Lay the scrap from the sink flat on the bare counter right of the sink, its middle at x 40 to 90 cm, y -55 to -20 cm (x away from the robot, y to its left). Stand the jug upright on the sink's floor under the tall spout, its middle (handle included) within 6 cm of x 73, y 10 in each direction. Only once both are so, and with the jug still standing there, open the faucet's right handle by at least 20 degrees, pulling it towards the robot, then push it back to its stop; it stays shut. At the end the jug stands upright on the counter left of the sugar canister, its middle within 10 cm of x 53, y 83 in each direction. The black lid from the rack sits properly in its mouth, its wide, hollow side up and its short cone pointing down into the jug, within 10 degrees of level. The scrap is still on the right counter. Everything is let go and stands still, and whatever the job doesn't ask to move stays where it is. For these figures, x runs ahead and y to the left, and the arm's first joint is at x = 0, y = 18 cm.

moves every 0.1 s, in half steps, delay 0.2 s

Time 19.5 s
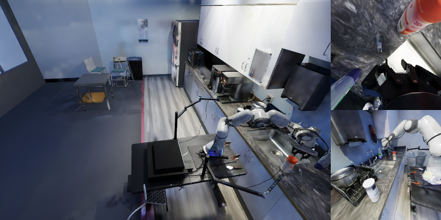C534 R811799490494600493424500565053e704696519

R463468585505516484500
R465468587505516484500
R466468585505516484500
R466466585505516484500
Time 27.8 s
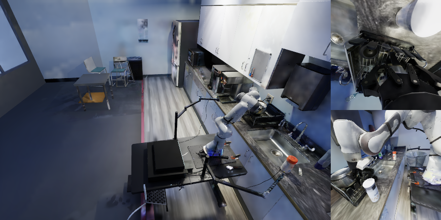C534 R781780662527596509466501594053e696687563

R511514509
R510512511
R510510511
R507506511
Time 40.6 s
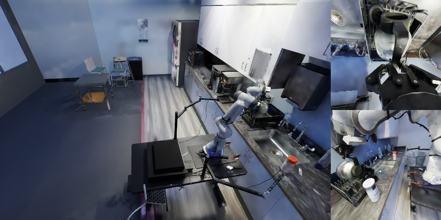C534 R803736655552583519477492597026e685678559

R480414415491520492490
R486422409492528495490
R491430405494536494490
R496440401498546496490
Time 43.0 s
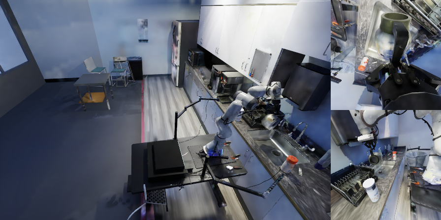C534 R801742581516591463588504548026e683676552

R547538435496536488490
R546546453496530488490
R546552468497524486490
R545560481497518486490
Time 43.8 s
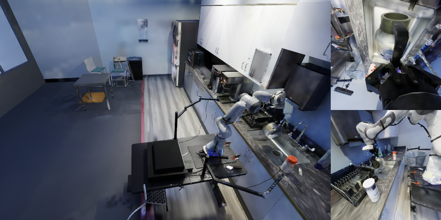C534 R805765571503592460597506524026e694682551

R541574495496510483490
R540574497496510483490
R540572497496508483490
R538570500496506483490
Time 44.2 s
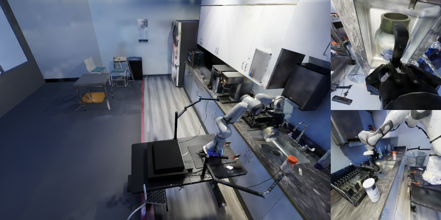C534 R807780571501592461598506518026e699687551

R538568503495506485490
R536564506495504485490
R536560511495502485490
R535536508496502483490
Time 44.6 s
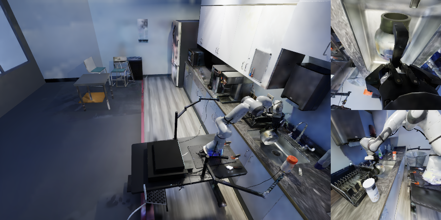C534 R808793572500592461599507515026e703691552

R536528506496500483490
R536520503496500483490
R537514502495500485490
R535514501495500485490
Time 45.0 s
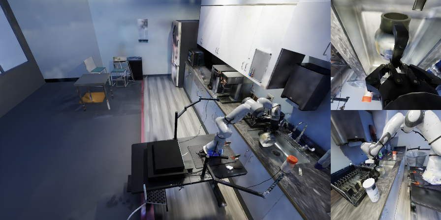C534 R808802574500592461599506515026e707695553

R536512499495500485490
R536508499498500485490
R537500497498500485490
R534506498498500485490
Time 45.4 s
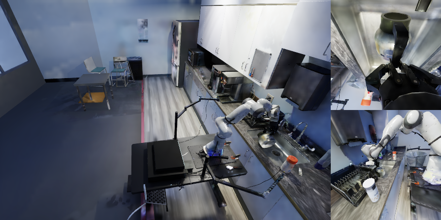C534 R808806575500592460599506515026e708697554

R534512498498500485490
R534516498497500486490
R533518497497500486490
R533522497497500486490
R533522497499500487490
R533522497499500487490
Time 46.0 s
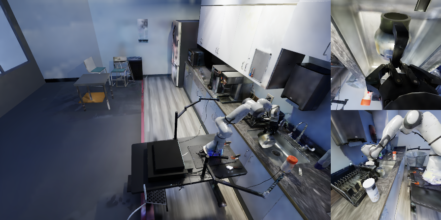C534 R808806575501592460599506515026e708697554

R533522497499500487490
R533522497499500487490
R533522497499500487490
R533522497499500487490
R527520498500500488490
R522520499499502490490
R517520499500502493490
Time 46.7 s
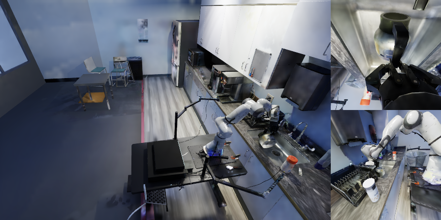C534 R810807574504591459599503515026e708697555

R509518501
R504518500
R503518499
R501518498
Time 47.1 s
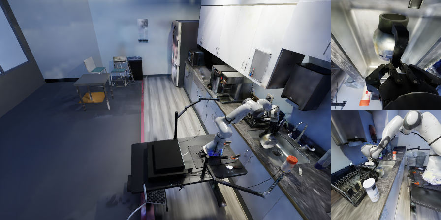C534 R812807575506591459599500515026e708698555

R499518497
R499516497
R500516493504500500490
R501516487508500503490
R501516472517500503490
R501516461525500506490
R497514448531500507490
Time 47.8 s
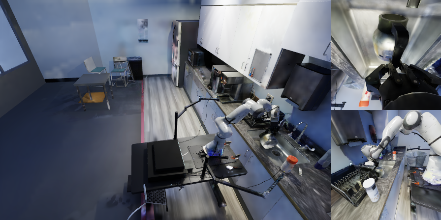C534 R814807574507591460599499515026e709698553

R490514444536498511490
R481516443538498512490
R476516447538496512490
R472518450539496513490
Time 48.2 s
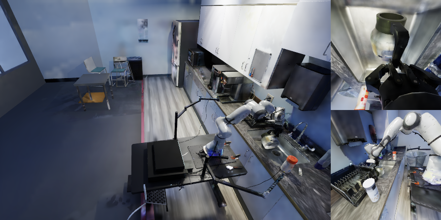C534 R818807565506596474599497514027e709697547

R472520454540496511490
R472522454542496512490
R474522455544494513490
R475524456548494514490
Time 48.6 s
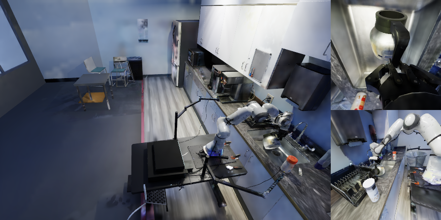C534 R819809554504600491599497513027e709697536

R480524457553494514490
R486528465556494512490
R495528474559492511490
R499530490561492512490
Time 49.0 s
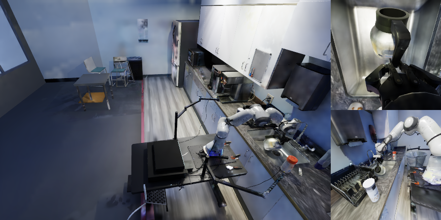C534 R818816541499599516599499511026e710703523

R501532506561492512490
R506532518556492509490
R510530522550492507490
R513526525539492505490
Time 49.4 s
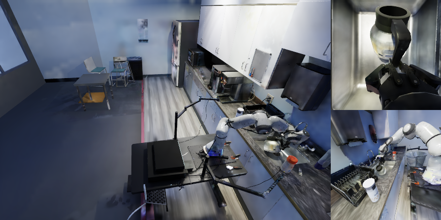C534 R818825535495592539599501512026e712713513

R516522524529494502490
R516516524522494502490
R515510526517494499490
R513506525514494500490
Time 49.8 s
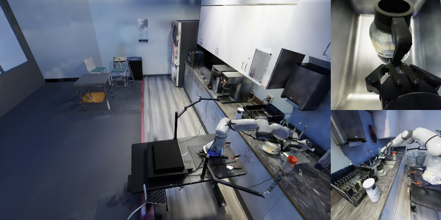C534 R819834535493588548599501512026e715723509

R511504524512494500490
R511492524510494499490
R509488520510494499490
R508486517507494500490
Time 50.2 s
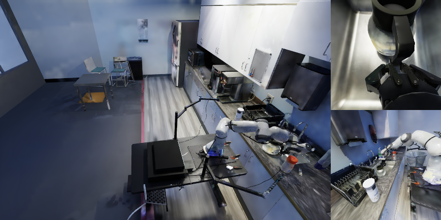C534 R819841535493586550599501512026e716730509

R507482516507494500490
R507482516507494500490
R506482513506494499490
R506486513506494499490
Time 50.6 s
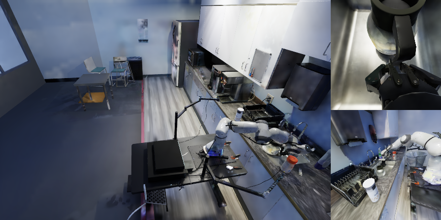C534 R820843535493586551599501512026e717733509

R504486512506494499490
R504488512506492499490
R504490512506494499490
R504490512506494499490
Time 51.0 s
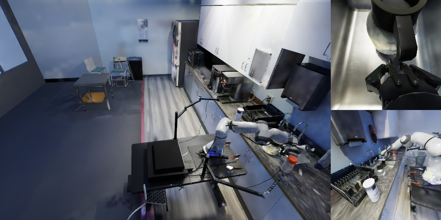C534 R820844535493585552599501512026e717734509

R504490512504494498490
R503490514504494498490
R503490514504494498490
R503490514504494498490
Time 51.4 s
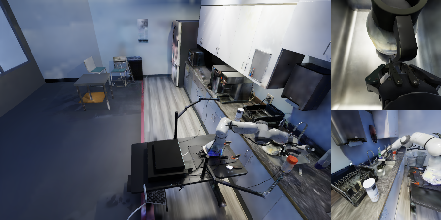C534 R820844535493585552599501512026e717734509

R503490514504494498490
R503490514504494498490
R503490514504494498490
R501488513504494498490
R501488513504494498490
R503488511504494498522
R503486511504494498522
R504482509504494498522
R505472503504494498515
R510448492504494498505
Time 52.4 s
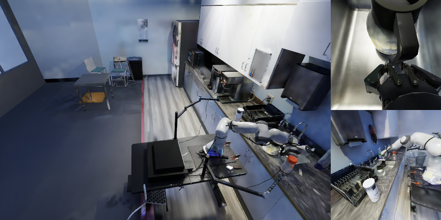C534 R820845535492585552599501513043e717735509

R511428483504494498500
R511408474502492497495
R508392468499488494495
R511382467493480489495
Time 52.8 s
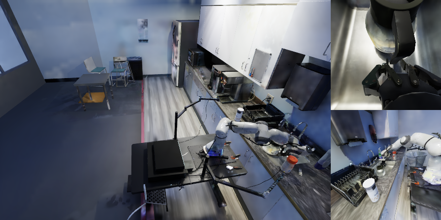C534 R822843532494586551599500512048e717734509

R511378467487474483500
R515380469480466476500
R514384471475462472500
R513390475472460469500
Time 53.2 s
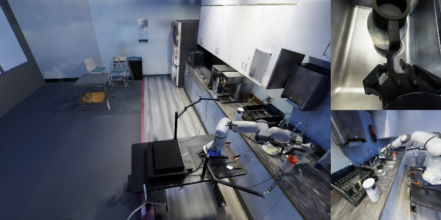C534 R828831526499589546598491520043e716729509

R514394478471460468500
R511398479471460468500
R509398478468460468500
R509402478468460468500
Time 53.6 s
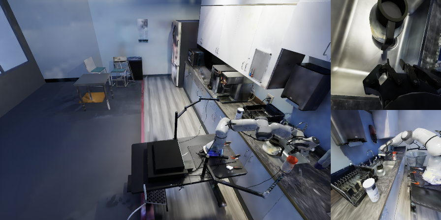C534 R834818521508594534590478537043e714721511

R511404479468460468500
R513410482468462468500
R516416482468462468500
R518424486468462468500
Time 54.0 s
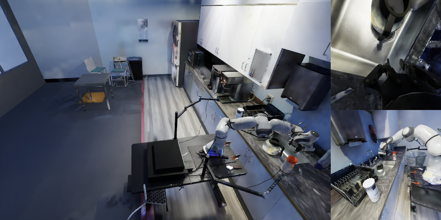C534 R842806517523595521576469557043e712713512

R522428488468460468500
R525430490468462468500
R528430489468462468500
R530430490468462468500
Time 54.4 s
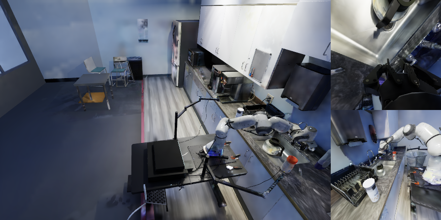C534 R849799514537592512559466573043e711710513

R530430490468462468500
R531428491466462467500
R532428490466462467500
R530432490469466471500
